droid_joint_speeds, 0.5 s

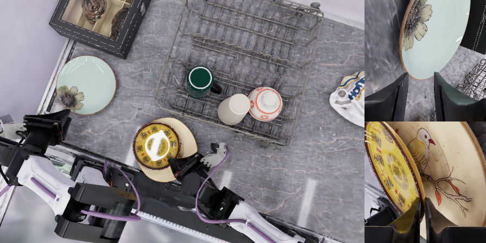R joints 76 99 40 17 19 93, 117 103 37, 47 61 -64, -22 -62 -75, 5. L joints 86 56 25 -34 44 -22, 140 456 80, 71 25 -66, 67 1 74, 28. Camera 149 86 878, 11 4 -99, 32 -95 0

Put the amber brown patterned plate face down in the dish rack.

[0.00, -0.28, 0.20, -0.49, 0.00, 0.01, 1.00, 0.00, 0.01, 0.00, 0.00, 0.00, 0.01, 0.69]
